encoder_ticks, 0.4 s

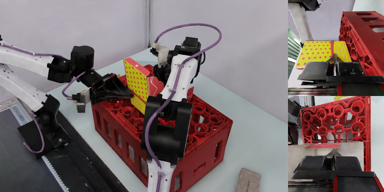R joints 33 111 111 -63 -41 -38, 306 14 233, -7 73 -68, 98 -7 -18, 0. L joints -42 52 32 10 40 95, 191 25 278, 14 -98 -13, -4 12 -99, 0. Camera -179 -491 817, 49 58 -65, 77 -64 1
2425,3310,3313,1328,1582,1620,0,1567,2637,2407,2165,2500,3127,0

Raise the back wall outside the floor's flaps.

2430,3318,3302,1329,1589,1622,0,1572,2635,2414,2161,2512,3135,0
